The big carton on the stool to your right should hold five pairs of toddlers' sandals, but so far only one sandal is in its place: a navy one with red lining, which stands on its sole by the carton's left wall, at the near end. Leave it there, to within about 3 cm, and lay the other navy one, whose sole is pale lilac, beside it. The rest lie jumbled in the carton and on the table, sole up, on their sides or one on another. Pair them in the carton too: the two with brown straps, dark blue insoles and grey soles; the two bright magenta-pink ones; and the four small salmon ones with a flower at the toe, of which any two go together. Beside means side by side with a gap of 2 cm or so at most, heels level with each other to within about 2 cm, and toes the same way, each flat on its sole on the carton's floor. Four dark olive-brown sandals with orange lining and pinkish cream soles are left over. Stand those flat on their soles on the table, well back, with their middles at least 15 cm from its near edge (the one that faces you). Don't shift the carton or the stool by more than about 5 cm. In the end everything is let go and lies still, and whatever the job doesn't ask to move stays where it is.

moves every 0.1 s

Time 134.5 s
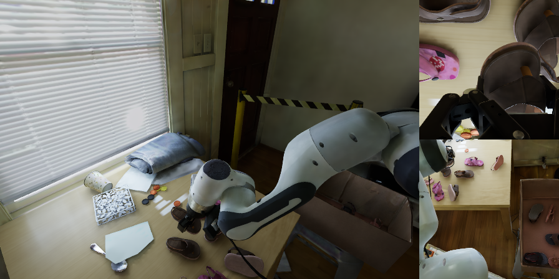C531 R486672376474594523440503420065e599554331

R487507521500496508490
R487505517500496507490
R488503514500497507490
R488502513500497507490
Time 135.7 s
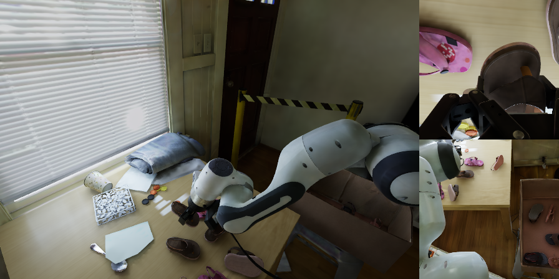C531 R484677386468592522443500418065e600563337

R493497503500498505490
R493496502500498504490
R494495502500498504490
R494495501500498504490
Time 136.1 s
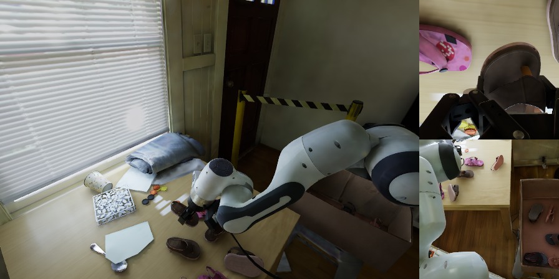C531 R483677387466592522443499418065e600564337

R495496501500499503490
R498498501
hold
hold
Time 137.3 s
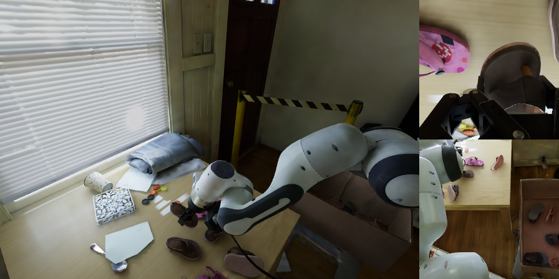C531 R482680387465591522444498417064e601567338

R495520502
R494516502
R494513502
R495511502
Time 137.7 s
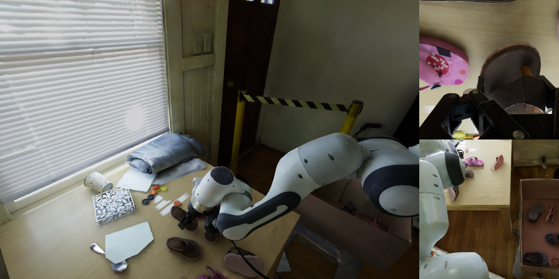C531 R482685387464591522444498417064e601573338

R495510502
R496507501
R496507501
R497508500
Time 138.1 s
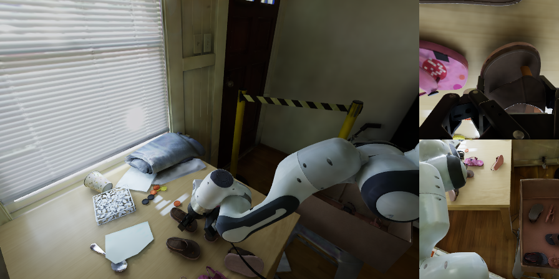C531 R481688387464591522444498417064e601577337

R498509500
R498507500
R498505500
R498502500
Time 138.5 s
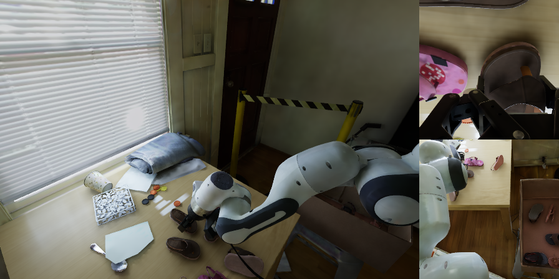C531 R481689387463590522444498417064e601579337

R498501500
R499502499500500499520
R499502499500500499520
R500502499500500499520
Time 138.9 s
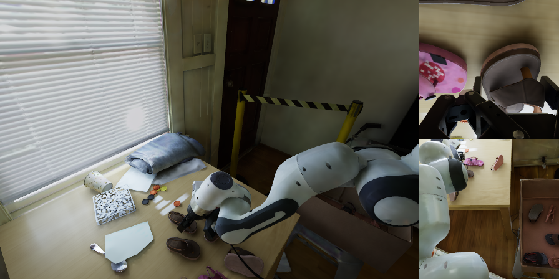C531 R481690388463590522444498417076e601579337

R500502499499500499513
hold
hold
hold
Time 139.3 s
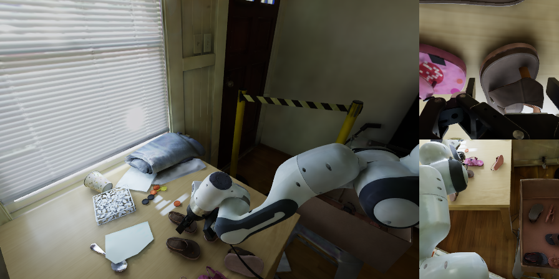C531 R481690387464591522445498417084e601580337

hold
hold
hold
hold
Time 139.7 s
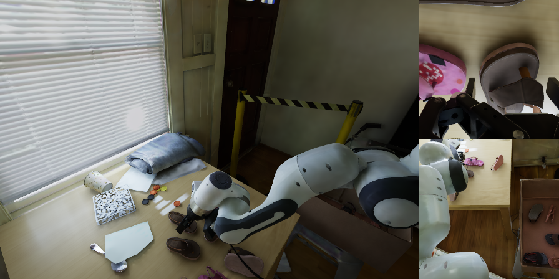C531 R481690387464591522444498417084e601580337

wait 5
R503491499
R505481497
R511467497
R517453497
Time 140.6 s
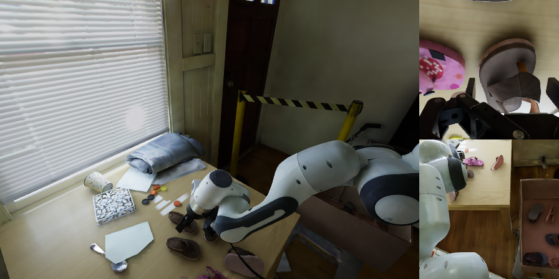C531 R480687387463590521445497417084e601576337

R529449503499503497490
R540449509498506494490
R554451518496511489492
R565454524494515485500
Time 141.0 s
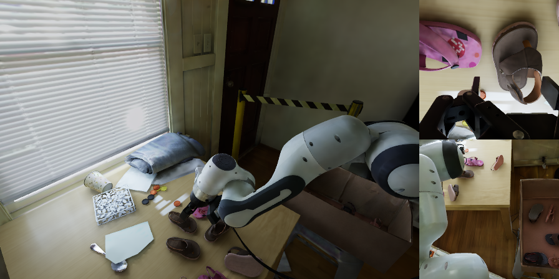C531 R487674391468592521441498419074e602561340

R567461525494516484500
R563466524495515486500
R558472521496514487500
R556479520497514488500
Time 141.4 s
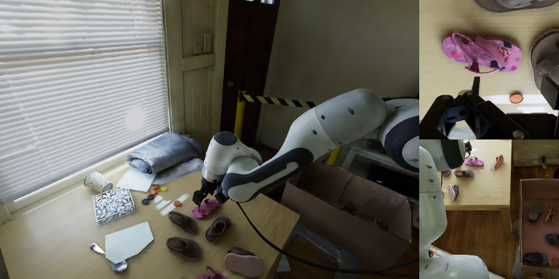C531 R501666400484597519431503427074e606549343

R555484521498514488500
R553486522499514488500
R553491524499515489500
R551494525500515489500
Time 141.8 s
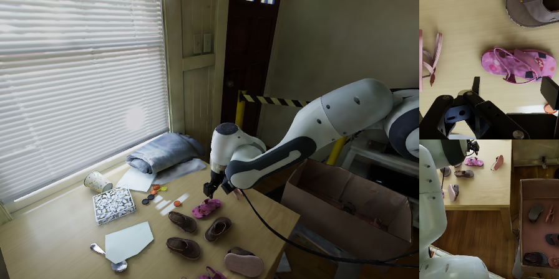C531 R515664408498598518424510436074e608545344

R550497525500514490500
R547499524500514490500
R542500522501513491500
R536500520501511492500
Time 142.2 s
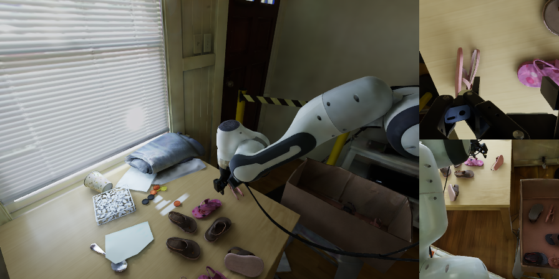C531 R528666414510598516419517444074e609545346

R525499516502509494500
R519499514502508496500
R515499514502507496500
R514500513502507497500
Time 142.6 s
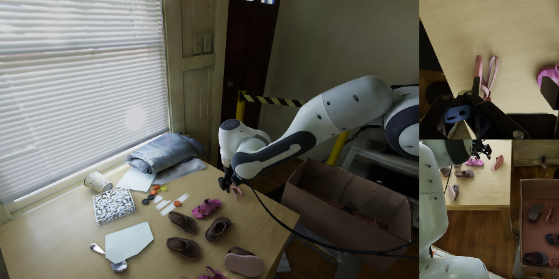C531 R534666417516598515417521448074e610545347

R512501513502506497500
R511501513503506498500
R508501511503505498500
R507501511503505498500
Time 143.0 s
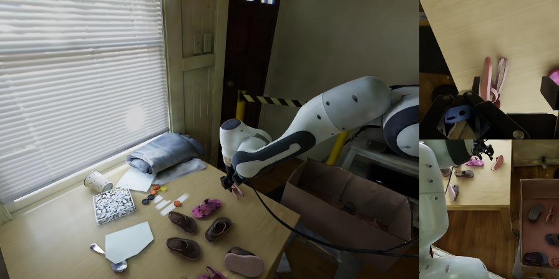C531 R537667419518597515417523450074e610546347

R507501511503505498500
R508501512503505498500
R506500511503505498500
R504500510503504499500
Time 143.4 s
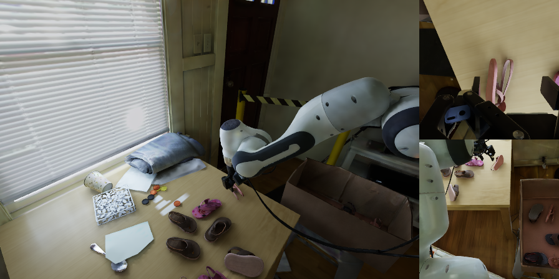C531 R538667420520597515416525451074e610546348

R502499509503504499500
R501499508503504500500
R502498508502504500500
R502498508502503500500
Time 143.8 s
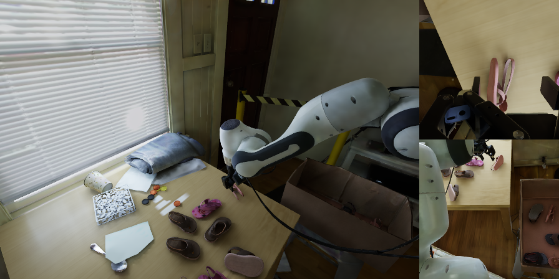C531 R539667421520597515416525452074e610547348

R501499506502503500500
R501499504
hold
hold
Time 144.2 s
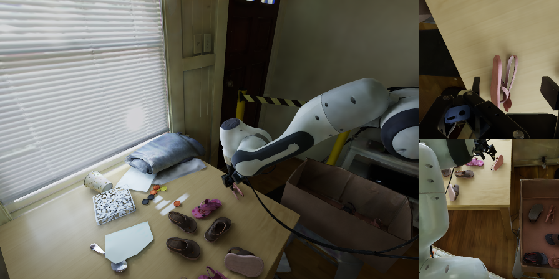C531 R539667422520597516414525455074e610547348

hold
hold
R501508501500500498500
R502517503
R503527504499501497500
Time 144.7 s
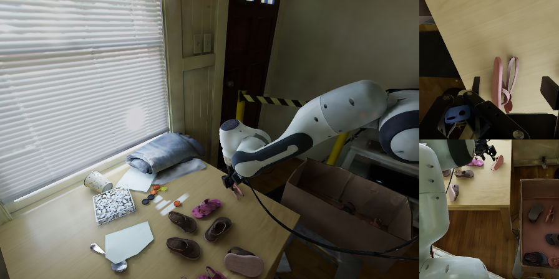C531 R540669422522596515415526455074e610549348

R503533506499502496500
R502533506499502497500
R500530507
R500527507
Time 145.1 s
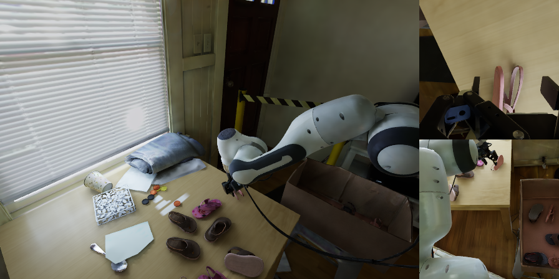C531 R541678423526596514415529456074e608558349

R501523506
R500516505
R500513505
R499511504
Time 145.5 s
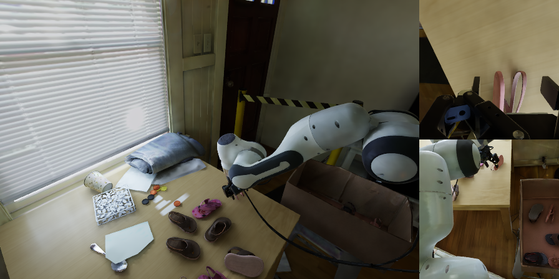C531 R542684424526596514415530456074e608563350

R499511504
R500511503
R499508503
R499508503
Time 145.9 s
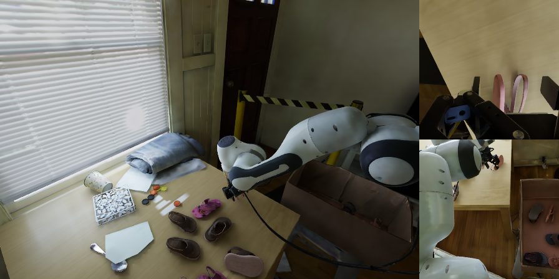C531 R542686424527595514415530456074e608565351

R499509504
R500509504
R499507504
R499505503
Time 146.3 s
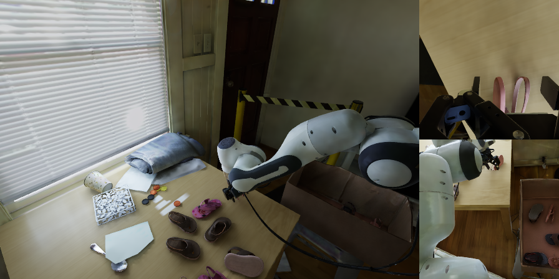C531 R543688424527595514415530457074e608566351

R498503503
R498502503
R498502503
R498502502
R498502502500500502460
